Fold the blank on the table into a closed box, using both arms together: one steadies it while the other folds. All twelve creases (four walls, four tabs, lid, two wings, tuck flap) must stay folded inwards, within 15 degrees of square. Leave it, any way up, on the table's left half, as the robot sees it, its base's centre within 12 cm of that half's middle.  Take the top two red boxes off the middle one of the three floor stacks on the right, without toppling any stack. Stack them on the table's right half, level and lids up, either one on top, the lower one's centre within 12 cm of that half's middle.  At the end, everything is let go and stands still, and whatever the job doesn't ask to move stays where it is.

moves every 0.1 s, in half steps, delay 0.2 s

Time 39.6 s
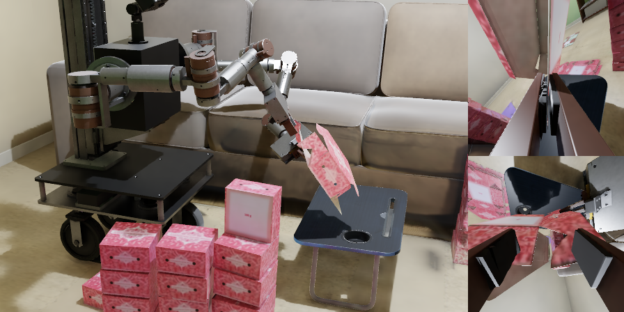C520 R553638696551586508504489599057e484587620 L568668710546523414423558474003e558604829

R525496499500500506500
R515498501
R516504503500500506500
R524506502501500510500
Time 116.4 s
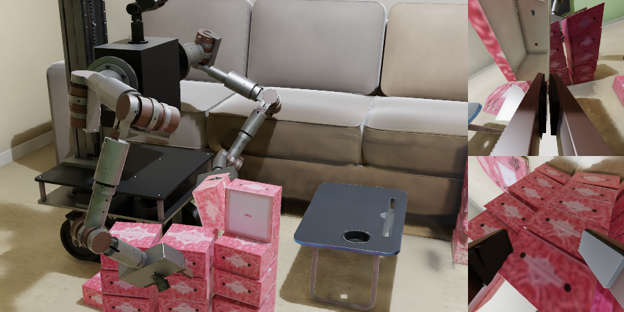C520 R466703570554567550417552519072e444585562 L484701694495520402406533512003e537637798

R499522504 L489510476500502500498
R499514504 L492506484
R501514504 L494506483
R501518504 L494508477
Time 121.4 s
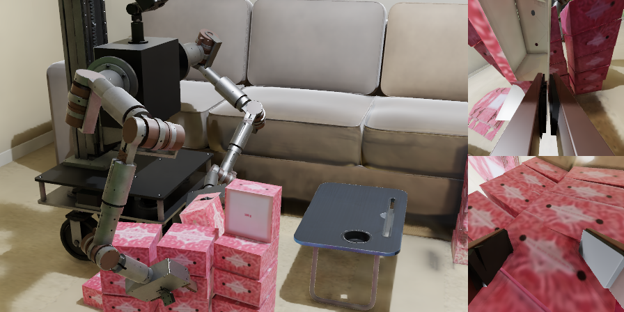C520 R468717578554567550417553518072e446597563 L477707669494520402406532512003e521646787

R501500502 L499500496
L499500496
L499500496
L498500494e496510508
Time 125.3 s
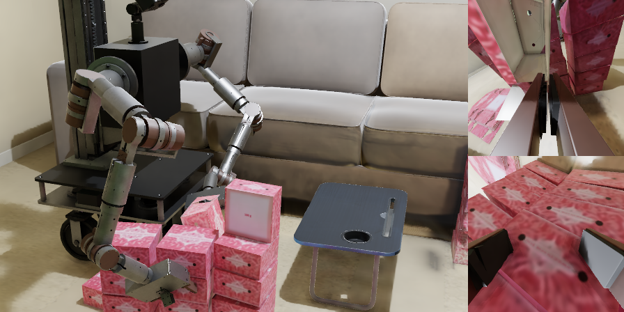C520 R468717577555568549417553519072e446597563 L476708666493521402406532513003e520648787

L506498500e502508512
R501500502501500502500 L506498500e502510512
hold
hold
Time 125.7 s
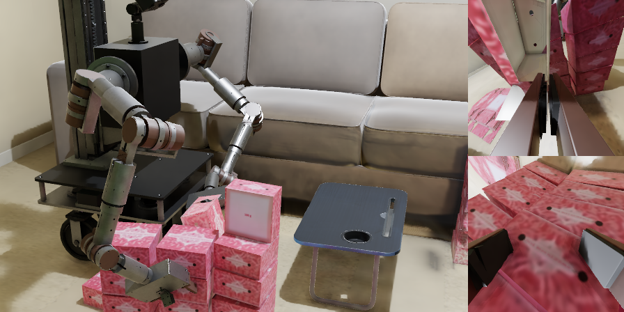C520 R468717577554568549417553519072e446597563 L478707666494521402406532513003e520648788

hold
hold
R501486502 L499490498501500497498
R501474502 L499478498
R502460499 L500460500
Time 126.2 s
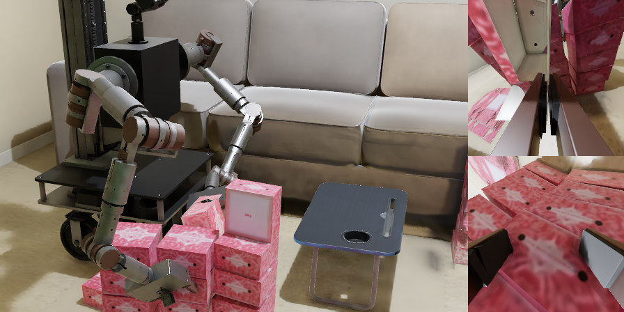C520 R467717577554569549417552519072e447595563 L477707666494521402406533513003e521648789

R503448501 L500448500
R503436501 L500436500
R504428501 L502428499
R506428504 L503428503
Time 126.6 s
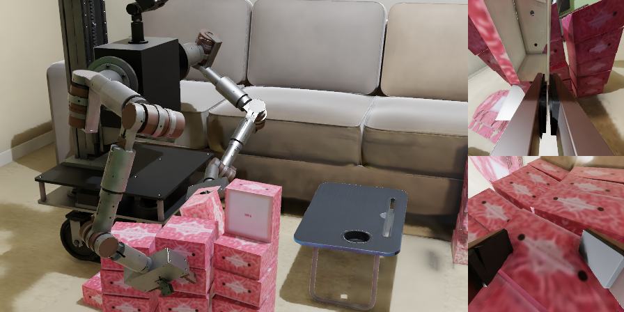C520 R467706577553569549416552519072e446585563 L477696666494521403407533513003e525643789

R508428510 L503430509
R509438526 L507438525
R516442539 L510444539
R511466526 L507470525
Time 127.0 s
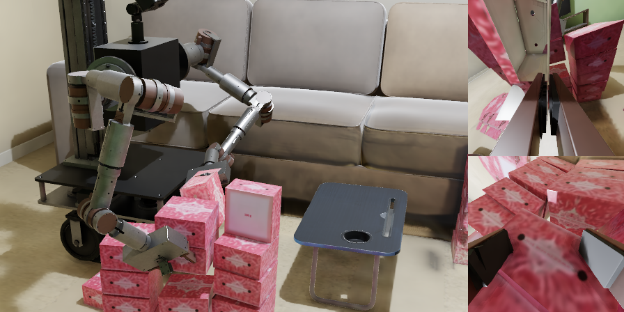C520 R468692580554569549416552519072e446572566 L478681669494522403406532513003e531636790

R505490507 L502494506
hold
hold
hold
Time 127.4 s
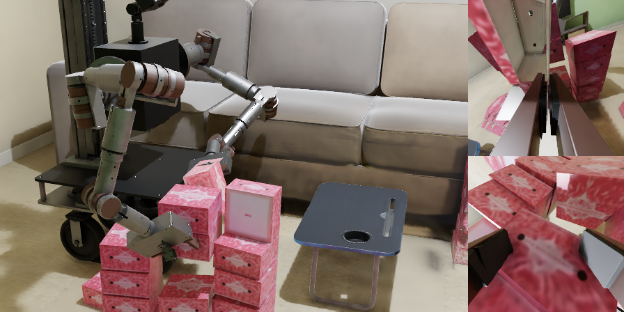C520 R469687583554568549417552519072e446566568 L479677672494521403406533513003e535631791

Le503472484
Le501448466
Le497442463
Le493444462
Le488444462
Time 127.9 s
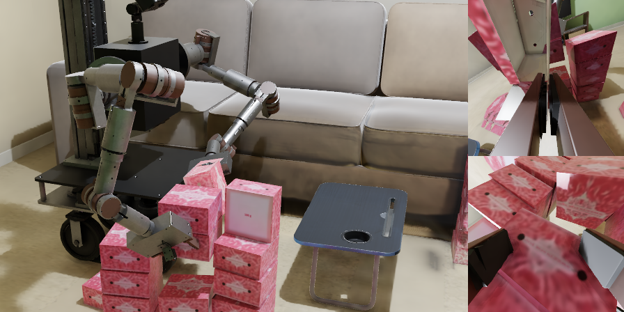C520 R469687583554568549417552519072e446566568 L479678672494521402406532512003e535625787

hold
hold
hold
hold
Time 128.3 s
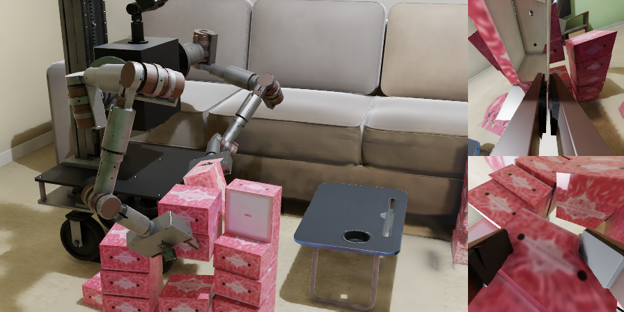C520 R469687583554568549417552519072e447566568 L479678672494522403406532513003e533617782

R503498514 L504498511
R505498526 L506496523
R508498527 L509498524
R508496527 L509498524
R508496527499500498500 L508498527
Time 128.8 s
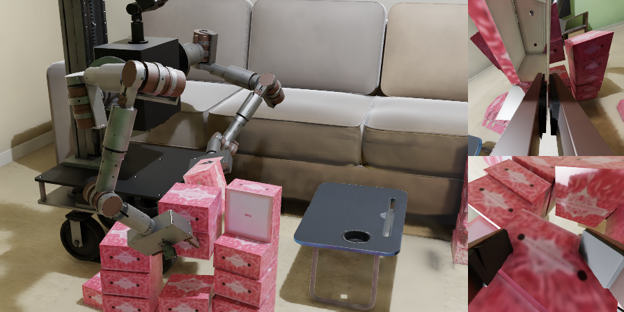C520 R470687587554569549417552519072e447565569 L480677675494522403406532513003e535617783

R506498523 L507498521
R506498523 L507498521
R507496525 L507498525
R506496530 L509498526
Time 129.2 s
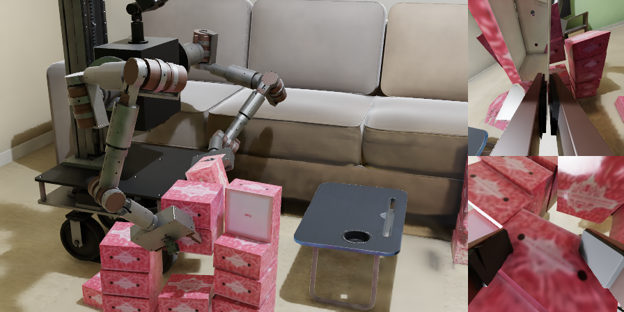C520 R471687592554568549417552519072e448564571 L481677681494522403406532513003e538616787

R506498530 L509498526
R508496527 L509498526
R506496521 L507498521
R506498523 L507498521
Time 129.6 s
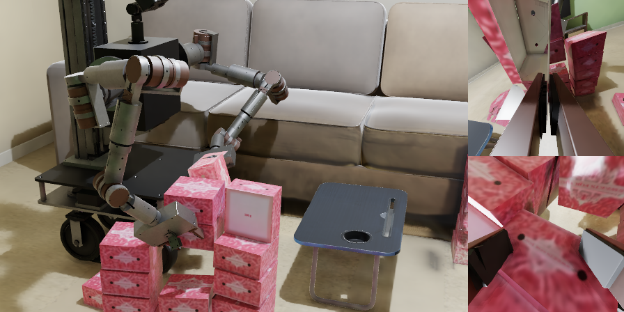C520 R472686598554568549417552519072e449562572 L483676687494522403406532513003e541616791

R508498527 L509498524
R509498526 L511498526
R509498526 L511498526
R508498527 L511498526
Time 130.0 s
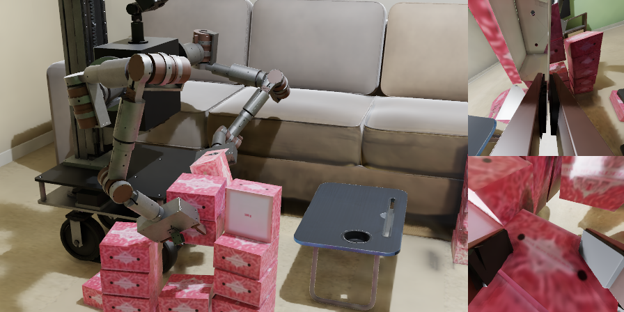C520 R473686603554568549417552519072e451562574 L484676692494522403406532513003e543616794

R506498521e496498499 L509500518
R509498520500502500500e496498499 L511502517500502500498
R514498521 L516500520e516504533
R515500524 L518500521e517504534
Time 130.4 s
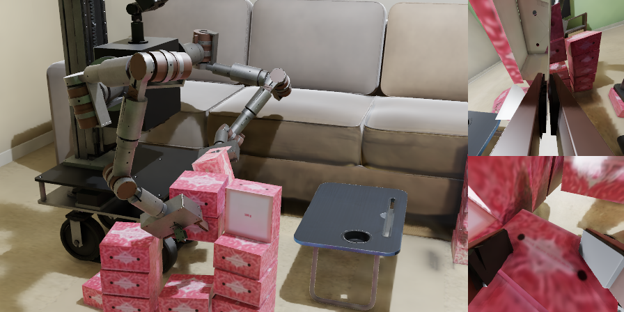C520 R475686607555569548417553519072e452561575 L485676696493521403406533514003e546616799

R513500525499502498500 L520502520
R513500523 L518502521
R507500514 L511500513
R510500516 L511502513500502500498
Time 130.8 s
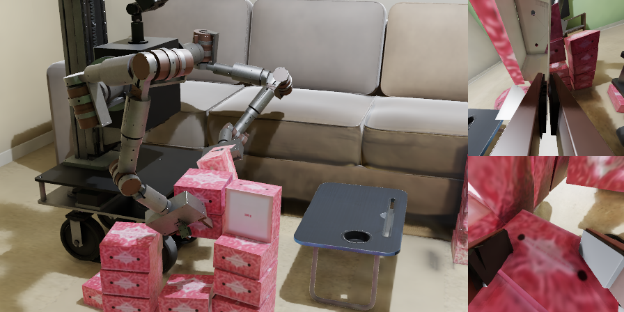C520 R478686612556568547418553520072e453561576 L490676701493521403406533514003e549616804

R511502519 L515502518
R512500521498502501500 L519500519
R511500519 L519502517
R511500517 L514502516
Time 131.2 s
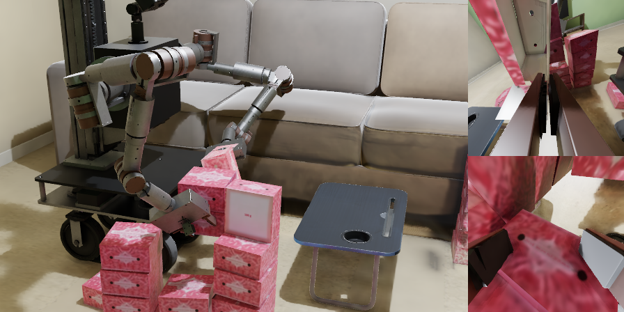C520 R480687615556569546418553521072e455561578 L493676704492521403407533514003e551615809

R510500516 L514500514e510502528
R507500513 L510500509e508504527
R507500513 L510500509500502500498
R508502512 L508502510
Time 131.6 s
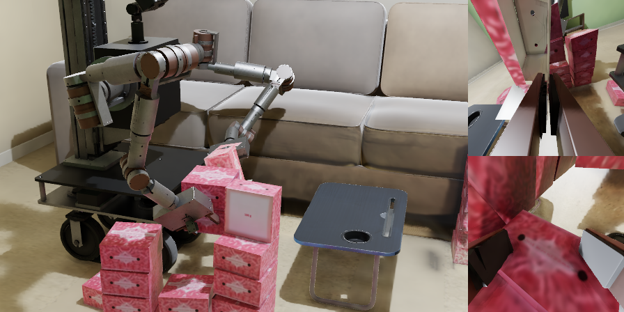C520 R482686618556569546418553521072e457561580 L495676707492521403407533514003e552615813

R506500511500502500500 L510502509
R505500509 L509500507
R505500509 L509500507
R505500509 L506500506
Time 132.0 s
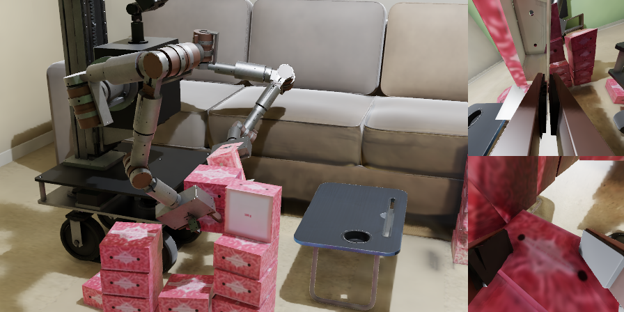C520 R484686620557569545418553522072e458561582 L497676709491522403407533516003e553615816

R505500509 L506500506
R503500508 L505500507e504506518
R503500508 L504500505e502506518
R504500505 L504500505
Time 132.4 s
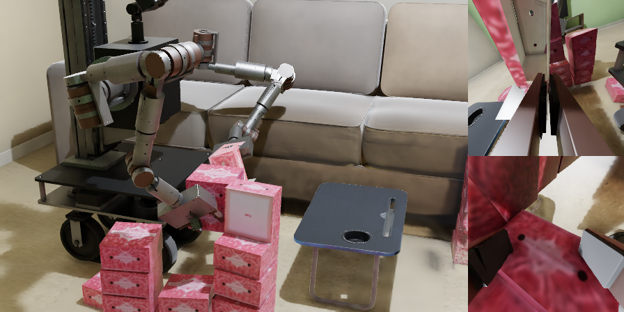C520 R485686622557569545418553522072e459561583 L498676710491522403407533516003e554615818

R502500506e494498496 L503500503
R502500506500502500500 L503500503
R504500505 L503500503
R504500505 L505500502
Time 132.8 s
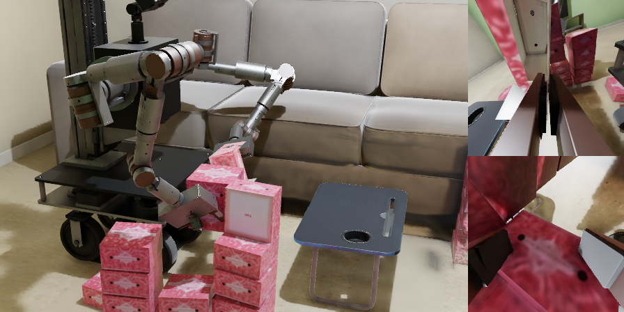C520 R485687623557569545418553522072e459561583 L499677711491522403407533516003e554616820

R504500505 L503500503
R502500506 L503500503
R502500506 L503500503e502506516
R504500505 L504500505e502506518
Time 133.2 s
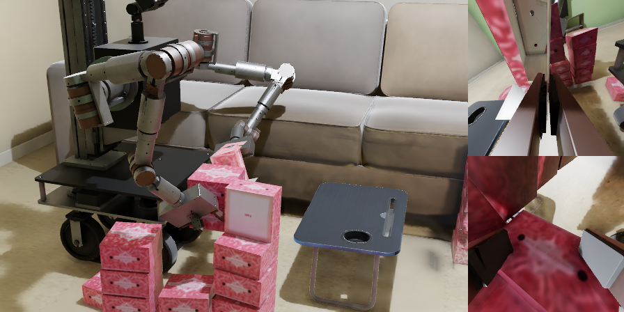C520 R486687624557569544418553523072e460561583 L499677712491522403407533516003e555616822

R504498505 L504500505
R502498506 L503500503
R501500504
hold
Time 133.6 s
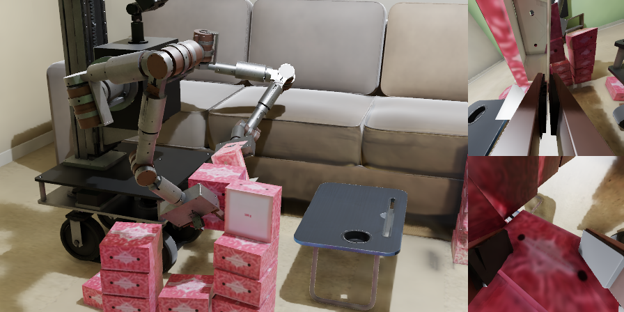C520 R486687624557569544418553523072e460561584 L500677713491522403407533516003e555616823

hold
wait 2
R508500512498500501500 L506500511
R514502521 L509502520501500497498
R516502526496500501500 L511502524501498496498
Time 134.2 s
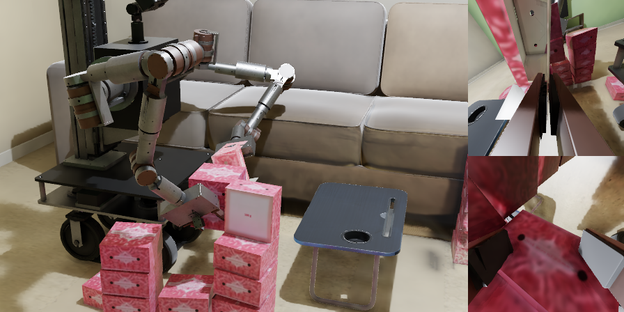C520 R487687625557570544418553523072e461561585 L500677714491522403407533516003e555616825

R515502524 L511502524
R515502524 L509502524501498496498
R512502521497498499500 L509500518
R512502521 L509502518501498497498
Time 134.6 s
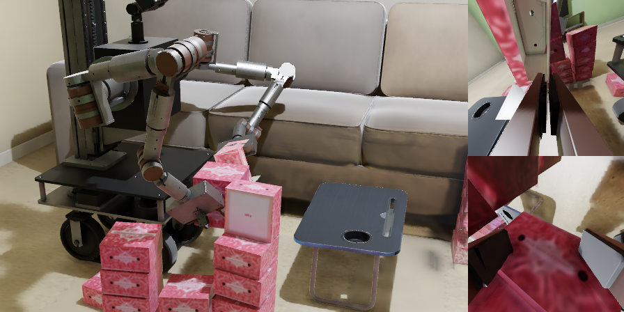C520 R490688630557571542418553522072e465561591 L502677719493522403408535515003e556616829

R514502522498500501500 L510502522501498496498e501508533
R517502524496500501500 L510502522e500510536
R518502526 L511502524501498496498
R516502526498498501500 L511502524
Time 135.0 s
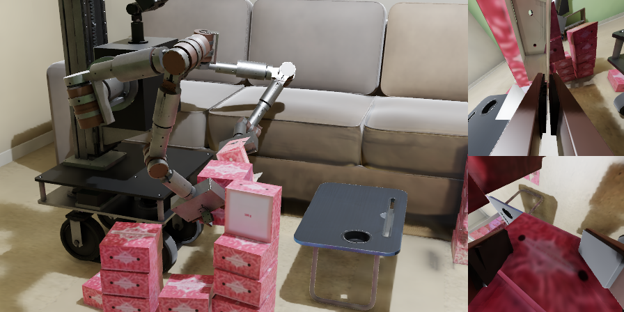C520 R493688634556572540418553521072e469560596 L504677723495523403408538514003e556616834

R511502519 L508500516499498498498
R516500515498498501500 L511500513501496496498
R520502514 L509502514501496496498
R522500513497500499500 L511502513501498496498e499508526
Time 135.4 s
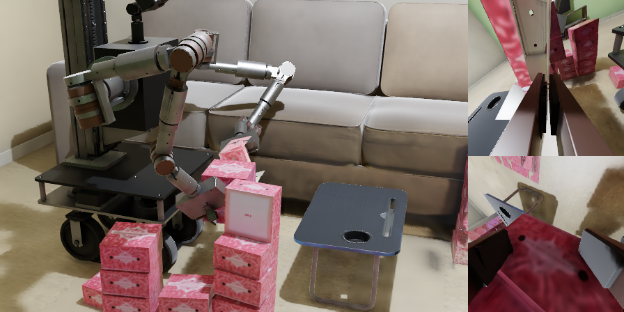C520 R496689638555573540417552519072e472560602 L506678727497523403409540512003e557617840

R520500514496500499500 L511502513501498496498e497508529
R516502515 L510500511501496496498
R515502512e500496506 L508502510
R512500509498498501500e498496501 L505502509
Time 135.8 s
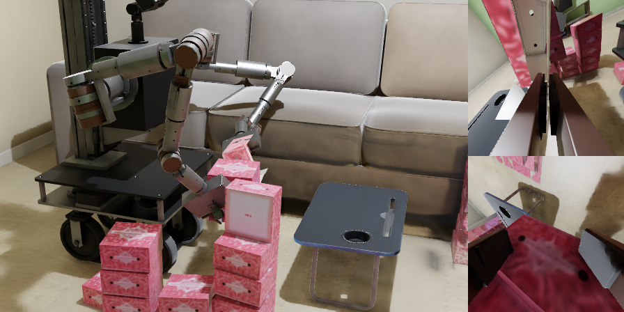C520 R500689641556574538417553518072e473559607 L508678730500523403411544511003e556618843

R511500507 L506500506501498497498
R513500506 L506500504
R513500506 L506500504499498496498e496510518
R511500507498500501500 L506500504e495514521
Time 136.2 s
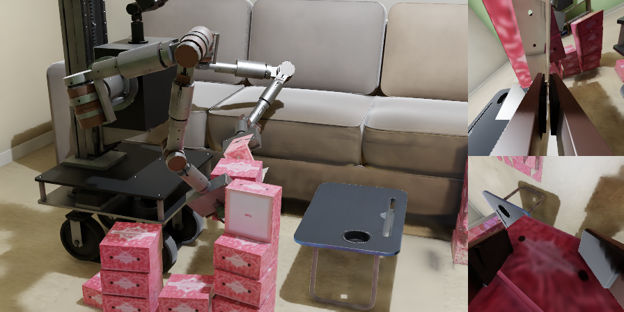C520 R503690642555575538417553517072e473558608 L509678732501524403411545510003e556618846

R509500507 L506500504
R508500506 L505500502501498497498
R508500506 L505500502
R506500506 L503500503
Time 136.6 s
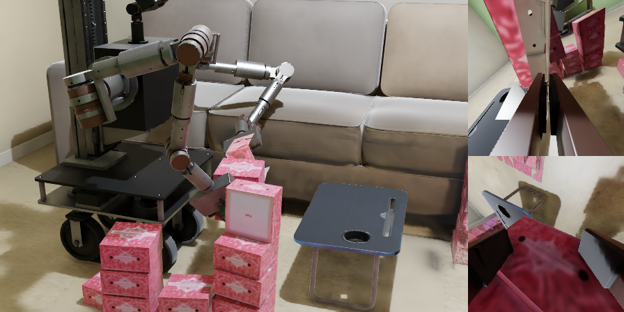C520 R505690643555575537417552517072e474558610 L510678732502524403412547509003e556619848

R506500504 L503500503e497508516
R506500504498498501500 Le495512517
R506500504 L503500503499498498498
R506500504 L503502503
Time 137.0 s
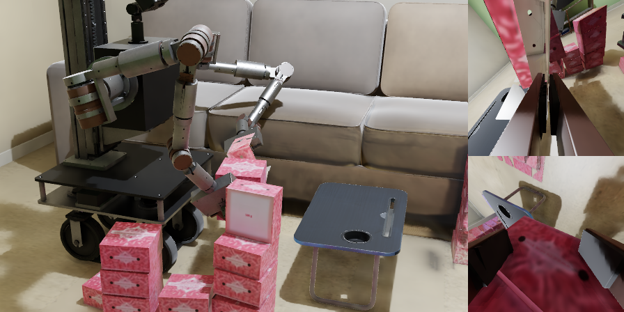C520 R506690644554576537416552517072e474558611 L511678733503524403412547509003e556620850

R505500502
R503500503 L503500501
R504500505 L503500501501500497498
R506500504 L503500501e495510515
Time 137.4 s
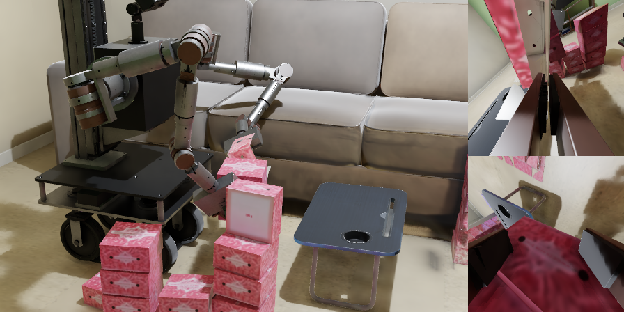C520 R507690644554576537416552516072e474557612 L511678733504524403412548508003e555621851

R506500504 L503500503e493512517
R504500505497498499500 L503500503
R503500503 L503500501500498500498
R506500504e496500489
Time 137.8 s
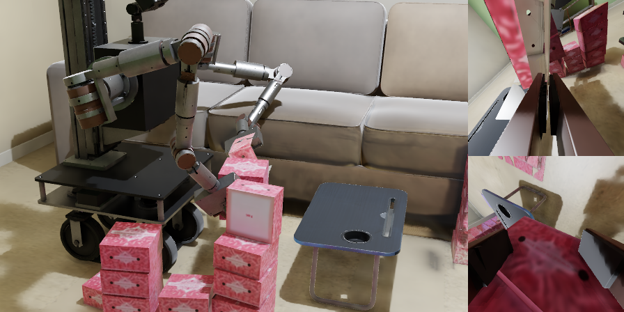C520 R508690644554576536416552516072e475557612 L512678734504524403413549509003e555621853

R504498505e495500487 L501500502
R503498501 Le495508510
Le497508510
hold
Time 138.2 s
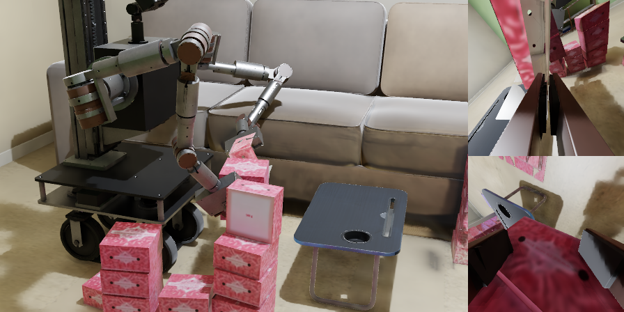C520 R509690645554576536416553515072e474557612 L512678734505524403413548508003e554622854

hold
hold
R511500507498500501500 L510498503501498496498
R523498511 L519498506501498491498
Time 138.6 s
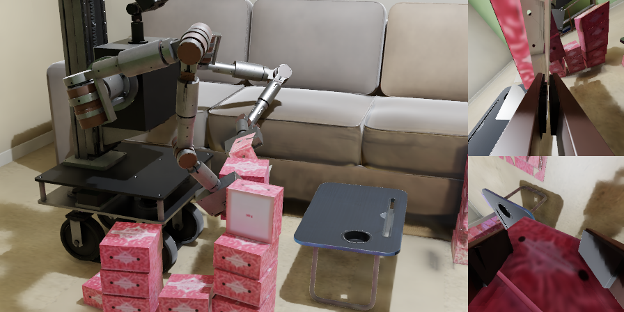C520 R509690645554576536416553515072e474557613 L512678734505524403413548508003e554622855

R527496511496500499500 L522496507501498491498
R527498511 L522496509502498493498
R519498510498500501500 L515498507501498496498
R520498508498500501500 L517496505500498494498e494506519
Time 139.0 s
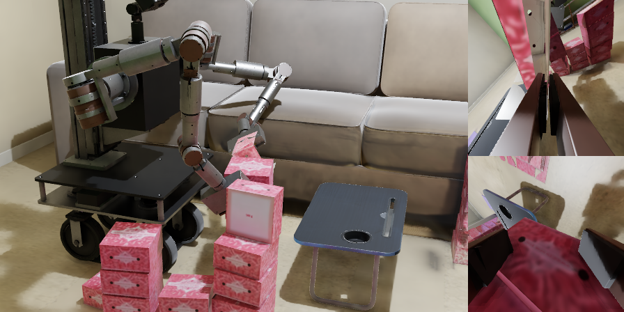C520 R514690646554577534416552515072e475556617 L516677736508525403416553507003e554621857

R526498508496500499500 L518498504500498494498e494506524
R529498509 L521498505501496496498
R529498511497500499500 L521498505502496495498
R522498507 L517498505
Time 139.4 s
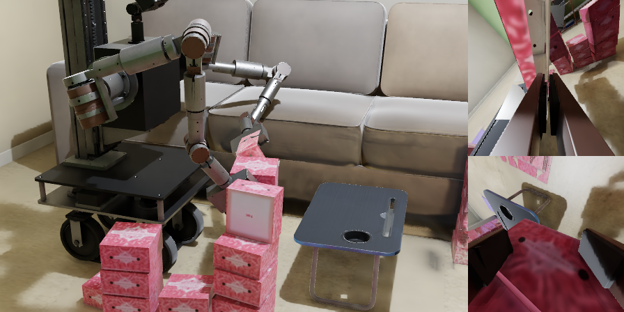C520 R518690647554578531416552514072e476555621 L520677737510525404418557506003e553621860

R521498505497498499500 L516498503501500496498
R525500504 L519498500501498496498
R527500503496498501500 L521500499e495506515
R529500504 L517500500499498498498e493508517
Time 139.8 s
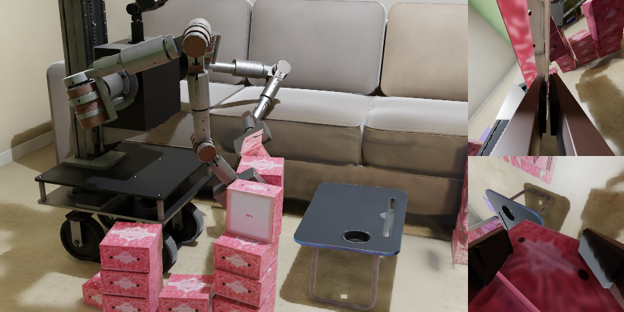C520 R523690648554579530416552513072e476555624 L523676737512525404420559505003e553620862

R525498506 L516500503
R525498504497500499500 L517500500501498497498
R527500503 L521498499501496496498
R527500503497498499500 L519498500
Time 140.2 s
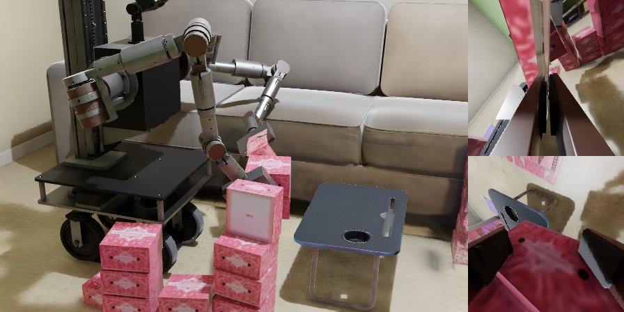C520 R529689648554579528416552513072e477555625 L527676738514525404420560504003e553620864

R527500503496498499500 L519500500501498497498
R523500505 L517498500
R525498504 L515498501499498498498e494506513
R524500502497498499500 L517500500e494508513
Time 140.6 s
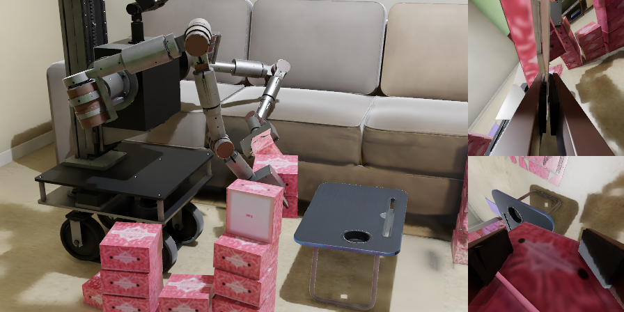C520 R536689649554580527416553512072e477555627 L531676738516525405422562503003e553619865

R522500503 L517500500501498497498
R520500503498496501500 L517498500
R518500504 L513500500499498498498
R518500502497498499500 L513500500
